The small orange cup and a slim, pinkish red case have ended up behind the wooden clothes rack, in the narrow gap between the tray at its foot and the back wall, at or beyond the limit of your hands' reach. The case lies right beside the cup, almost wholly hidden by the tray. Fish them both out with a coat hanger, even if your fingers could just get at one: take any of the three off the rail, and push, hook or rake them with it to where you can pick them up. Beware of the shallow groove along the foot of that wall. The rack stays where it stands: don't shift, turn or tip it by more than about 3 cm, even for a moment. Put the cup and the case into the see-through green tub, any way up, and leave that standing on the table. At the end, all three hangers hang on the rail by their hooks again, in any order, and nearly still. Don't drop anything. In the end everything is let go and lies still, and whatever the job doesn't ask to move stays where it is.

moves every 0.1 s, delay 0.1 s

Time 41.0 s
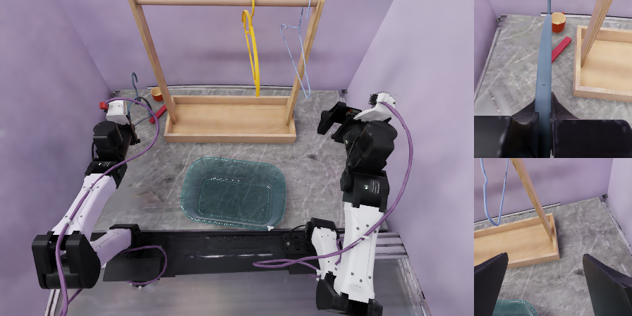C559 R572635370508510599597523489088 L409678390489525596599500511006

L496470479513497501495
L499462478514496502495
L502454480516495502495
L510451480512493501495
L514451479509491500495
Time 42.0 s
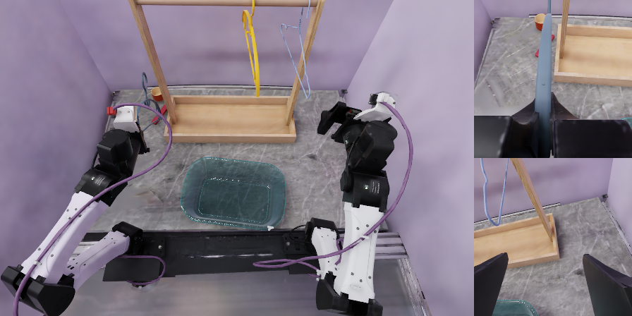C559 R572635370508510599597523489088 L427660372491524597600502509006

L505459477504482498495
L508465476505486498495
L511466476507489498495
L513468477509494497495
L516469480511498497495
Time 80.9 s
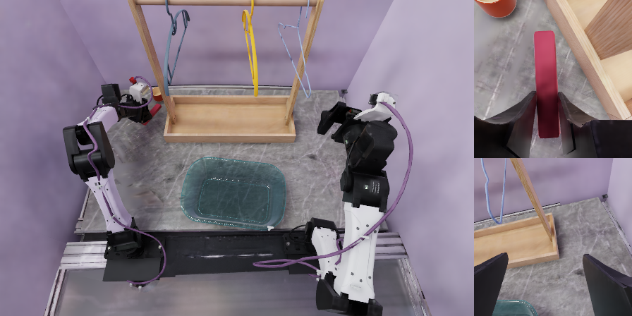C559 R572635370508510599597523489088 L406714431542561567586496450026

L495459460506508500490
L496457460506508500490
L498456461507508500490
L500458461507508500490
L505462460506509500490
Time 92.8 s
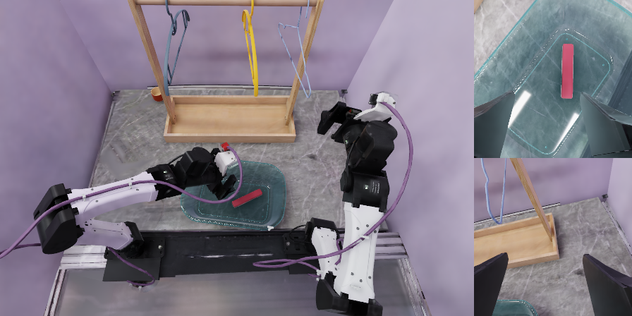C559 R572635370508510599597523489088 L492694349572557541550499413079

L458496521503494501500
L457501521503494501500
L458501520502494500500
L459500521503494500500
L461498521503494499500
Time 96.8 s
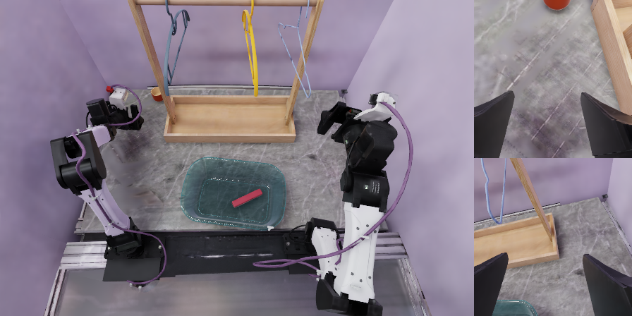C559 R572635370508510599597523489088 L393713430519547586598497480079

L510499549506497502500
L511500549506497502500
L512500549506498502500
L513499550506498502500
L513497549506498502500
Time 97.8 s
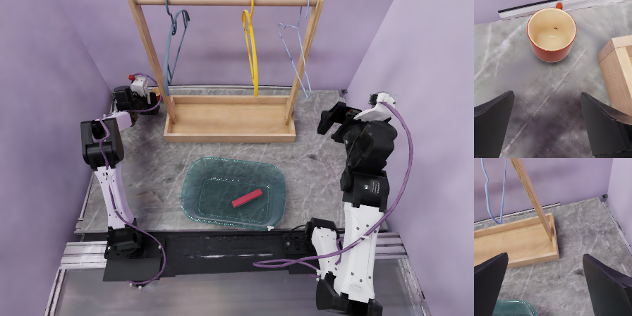C559 R572635370508510599597523489088 L402724458518544588598499481079

L506494519
L506494516
L506494515
L505494514
L505494514
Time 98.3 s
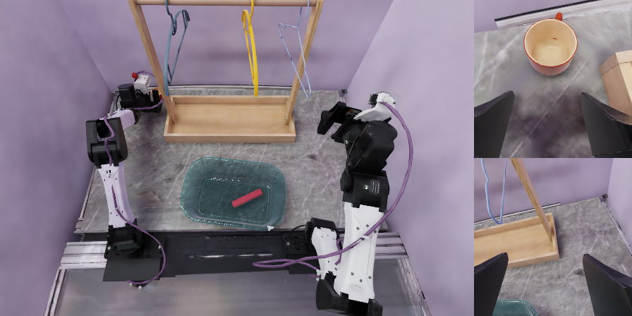C559 R572635370508510599597523489088 L403726462517544588598499482079

L505494513
L504492511
L503491508
L502490507
L502489507
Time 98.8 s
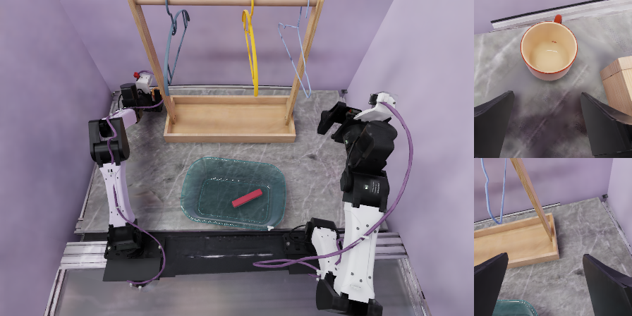C559 R572635370508510599597523489088 L404727464517545588598499482079

L502489507
L502490506
L502494504
L501498501
hold
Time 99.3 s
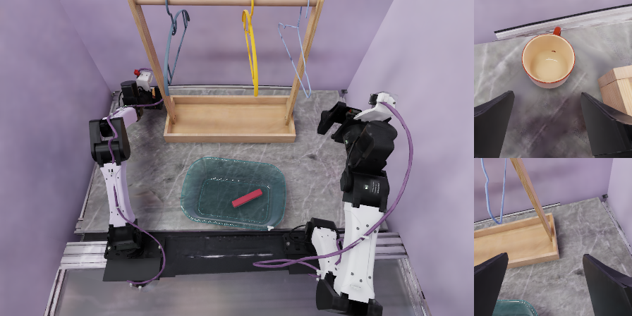C559 R572635370508510599597523489088 L405724466516543589598500482079

hold
hold
hold
L501502508502503500500
L503504515503506499500
L503504514502506499500
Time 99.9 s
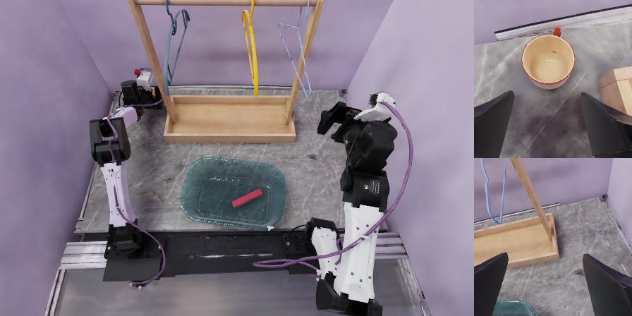C559 R572635370508510599597523489088 L404724468516542589598500482079

L505507512501507499500
L505507509500507500500
L504502512502507500500
L504502509501506500500
L504503507500505500500
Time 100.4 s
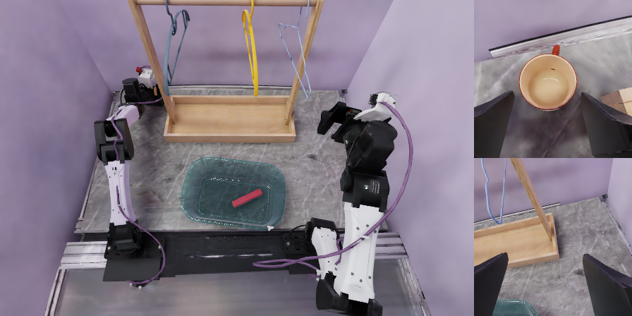C559 R572635370508510599597523489088 L406726474521540589597499477079

L503503506500504501500
L504502507500504501500
L504503504500503501500
L505503504499503501500
L506503503499503501500
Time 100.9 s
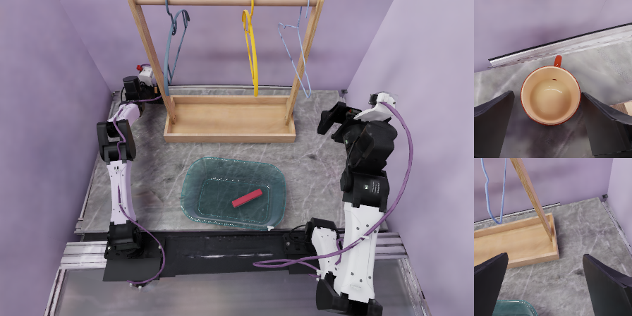C559 R572635370508510599597523489088 L406726476521540589597499477079

L506502503500503501500
L505503501500503501500
L505503499500503501500
L504503499500503501500
L503502499500503501500
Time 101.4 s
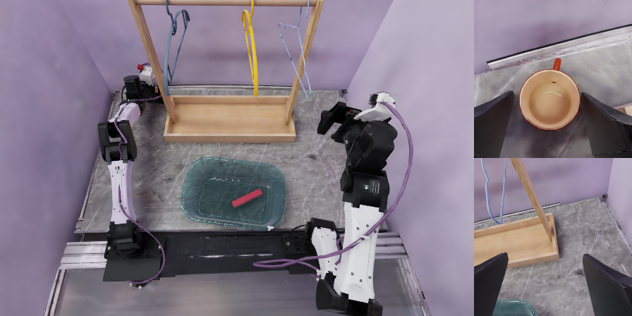C559 R572635370508510599597523489088 L406726477522540589597499477079

L504502499500503501500
L504502499500503501500
L503501500
L502500500
hold
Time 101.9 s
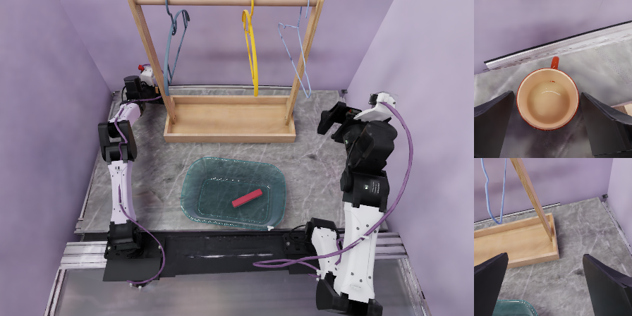C559 R572635370508510599597523489088 L407727477523540588597500474079

hold
L501499500500500500460
L500499500500500500460
L500499500500500500460
L500499500500500500460
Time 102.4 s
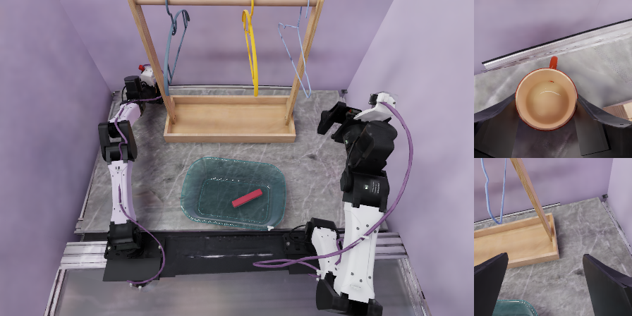C559 R572635370508510599597523489088 L407727477524540588597500474058

L500499500500500500460
L500499500500500499460
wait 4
L496485498
L492472496
L487456490
L482440485
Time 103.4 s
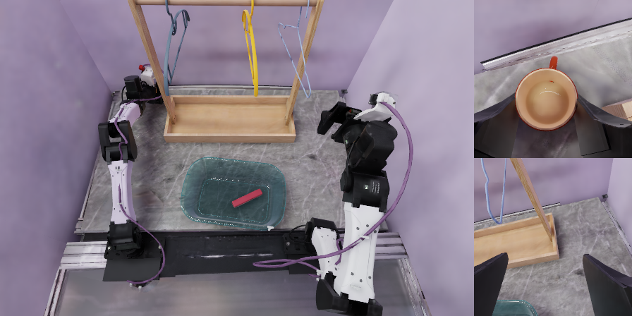C559 R572635370508510599597523489088 L407727476525542587596499473058

L484434474502501500490
L481430467505501501490
L482435460507502502490
L485441459508503503490
L488450459509504503490
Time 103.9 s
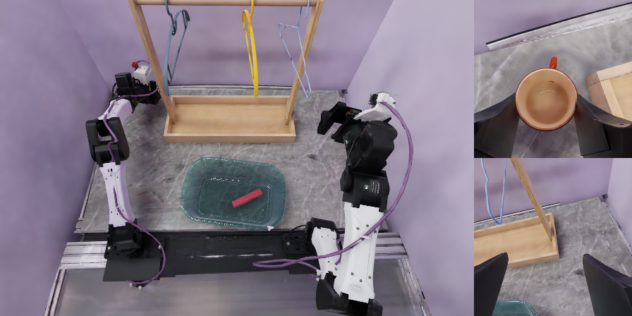C559 R572635370508510599597523489088 L405716463528548583596495471058

L490454460510505503490
L491455460510505503490
L490454460511505503490
L490452460511505503490
L490452459512505503490
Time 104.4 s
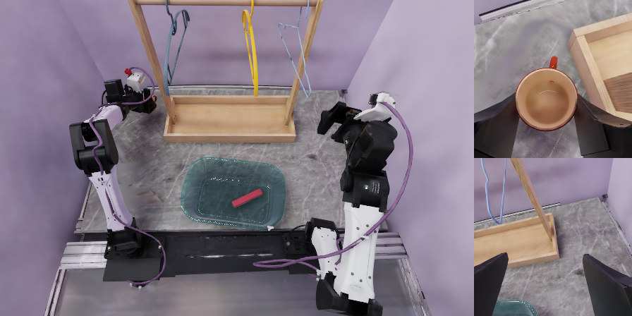C559 R572635370508510599597523489088 L405711445533549581594494465058

L491455459511505503490
L492459458510505503490
L494462457509505503490
L495466456508506503490
L498470455507506503490
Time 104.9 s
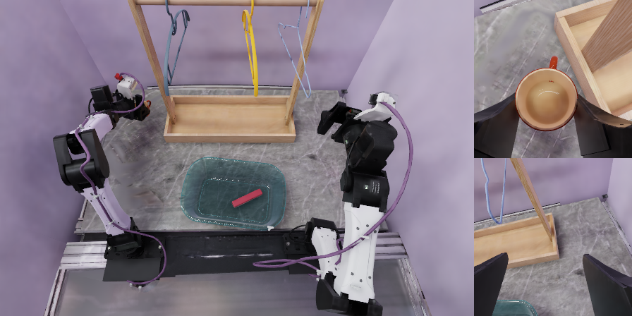C559 R572635370508510599597523489088 L404701429537546581592496460058

L500474454505506503490
L503479453504506502490
L506482453503507502490
L508485454502507501490
L510487455502507501490
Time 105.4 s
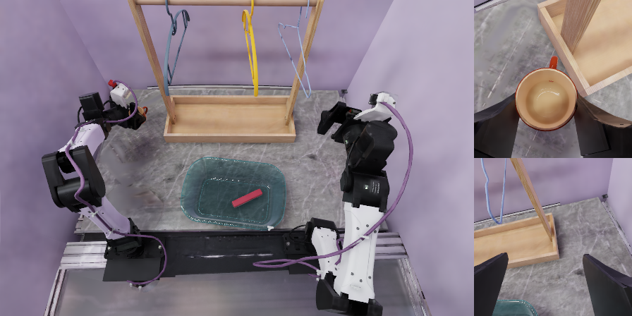C559 R572635370508510599597523489088 L405694414542544579589499454058

L513489455502507501490
L516491455501507501490
L518492457501507501490
L520493459501507501490
L524496460500507501490
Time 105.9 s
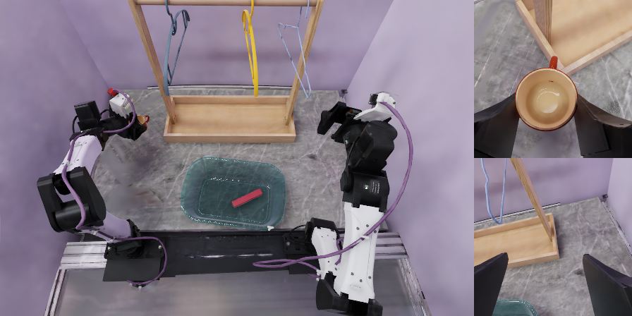C559 R572635370508510599597523489088 L411690400547544577586500448058

L526499460499507501490
L532500461499509501490
L534502462499509500490
L535503464499509500490
L536504465499508500490
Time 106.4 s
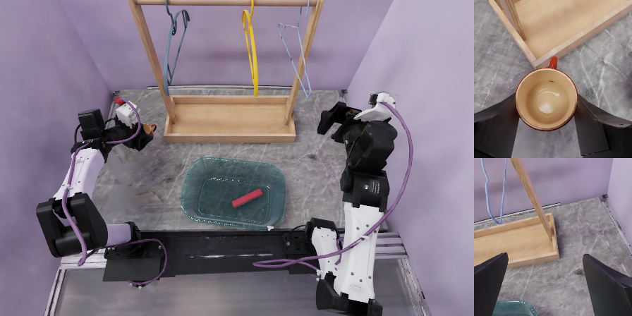C559 R572635370508510599597523489088 L421688388553545572580501441058

L538505467498508501490
L538506469498506501490
L536508471497505501490
L535510473497503501490
L534511474496502501490
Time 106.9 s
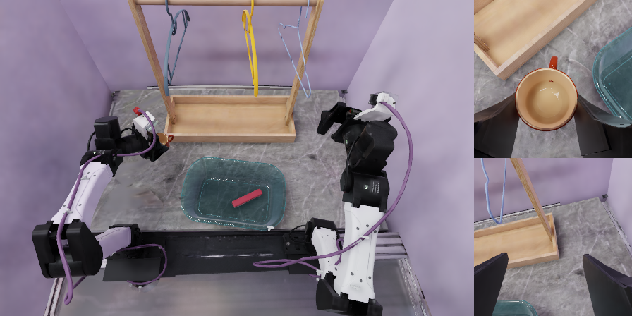C559 R572635370508510599597523489088 L438687377563545564571502429058

L534510475497502501490
L533509477497501501490
L532509478498501502490
L531509479498500502490
L531508480499500502490
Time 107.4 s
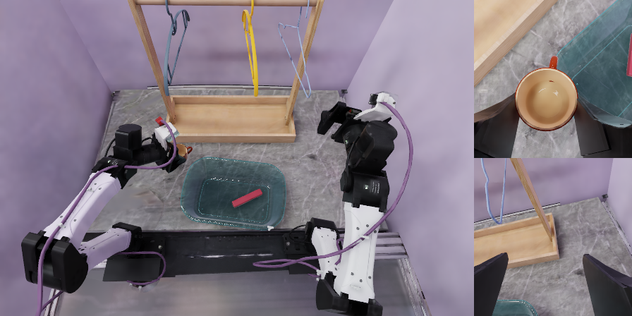C559 R572635370508510599597523489088 L455688366569548554562500421058

L531507482499499501490
L531505484500499501490
L531505486501499500490
L531505488502499500490
L530509491502498499490
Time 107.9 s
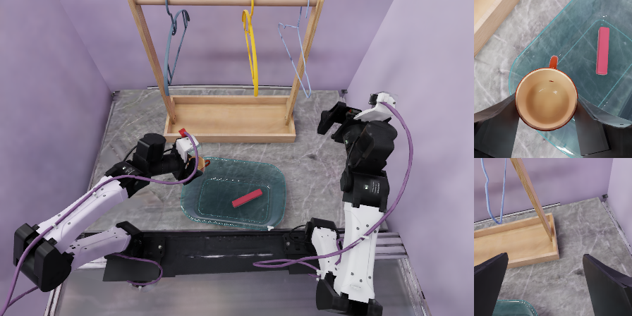C559 R572635370508510599597523489088 L470690355573552545553499415058

L528512493502497499490
L524518497502496499490
L521522499503496498490
L517528502503495498490
L514531504504495497490
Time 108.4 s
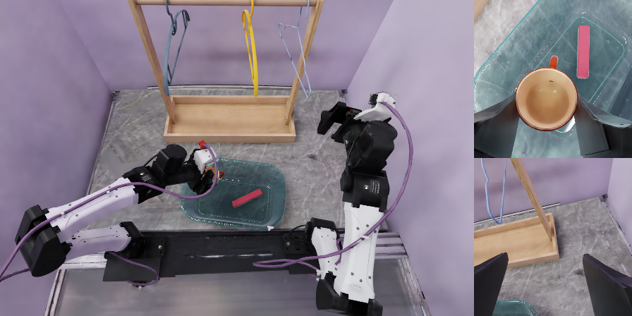C559 R572635370508510599597523489088 L481698349573555541549499413058

L512534506505495496490
L511534508506495495490
L508521510506495494490
L508516510506495493490
L508510511507495492490
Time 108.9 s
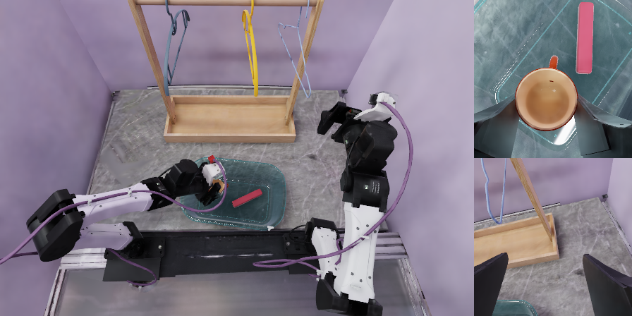C559 R572635370508510599597523489088 L483714347571558540550499413058

L508512510507495493490
L505511508506496495490
L503507508505496495490
L503503509506496494490
L502503508505496494490
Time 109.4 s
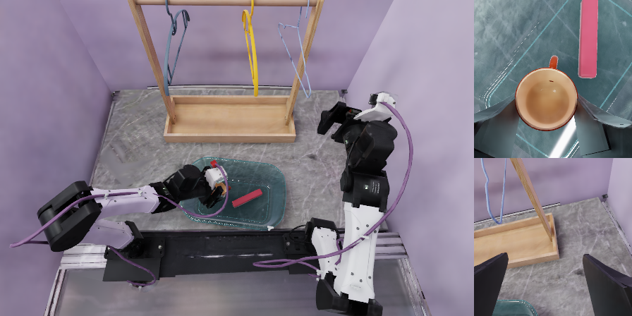C559 R572635370508510599597523489088 L485720348572556541550499413058

L500506507505496495490
L499505506504496496490
L500503506504496496490
L500503506504496496490
L499503506504496496490
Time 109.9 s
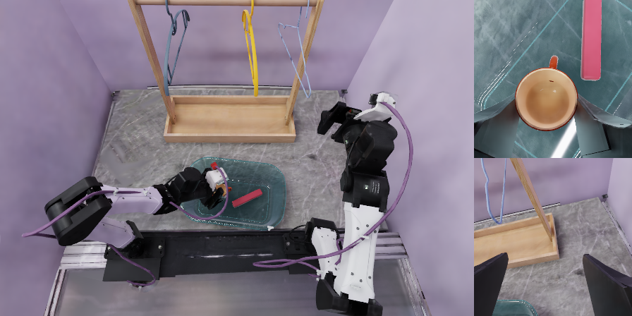C559 R572635370508510599597523489088 L486723348573555541550499413058

L498502505504496496490
L498499505504496497490
L498496505504496496490
L498496506504496496490
L498496505504496497490
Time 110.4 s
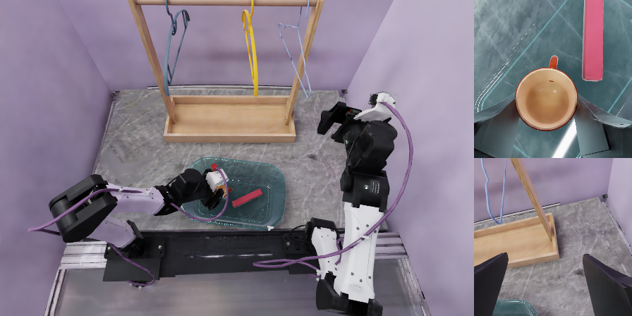C559 R572635370508510599597523489088 L486725348573554542550499413058

L497497505503496497490
L497497504503497498490
L499496504502498498490
L501495503502499498490
L501496502
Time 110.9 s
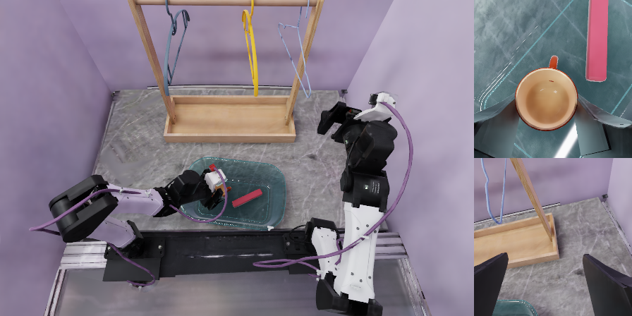C559 R572635370508510599597523489088 L485725349573552545552501415058

L500497501
hold
hold
hold
L500500500500500500520
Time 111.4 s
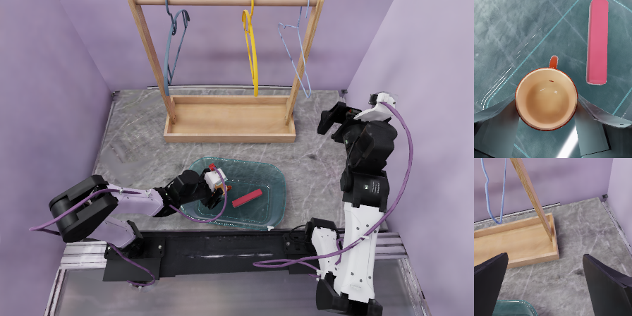C559 R572635370508510599597523489088 L485724349573551546553501415058

L499500500500500500520
L499501500500500500519
L499502499
L498505499
L497506498498500502500
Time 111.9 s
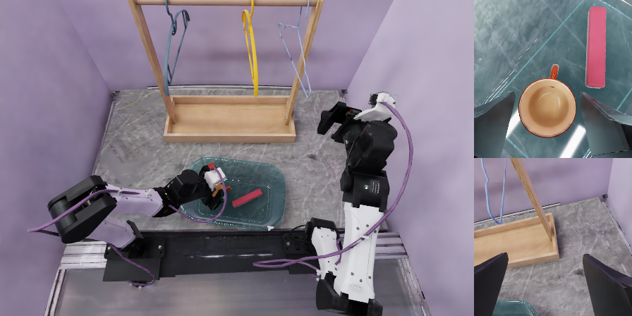C559 R572635370508510599597523489088 L486722350574549547553501415077

L497506498
L496494497
L494481496
L492462495
L492447496
L489438496
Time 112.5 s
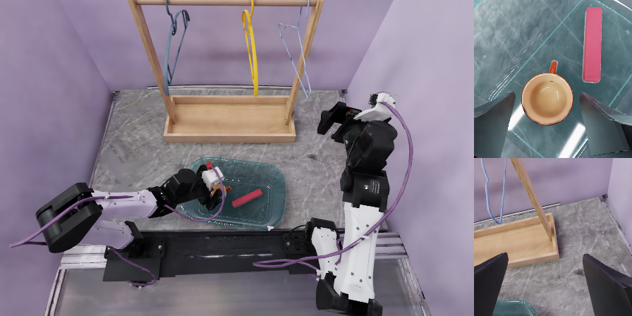C559 R572635370508510599597523489088 L484713349574547547553501415077

L481441494497500504500
L472452492495500506500
L468459490494501508500
L471472489493502508500
L476480489494503508500
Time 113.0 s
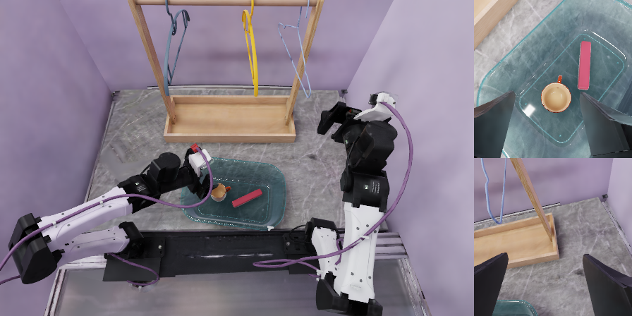C559 R572635370508510599597523489088 L477688349574544550556501417077

L485492490495504507500
L491500492496504506500
L496501494497504504500
L499498496498503502500
L500495498
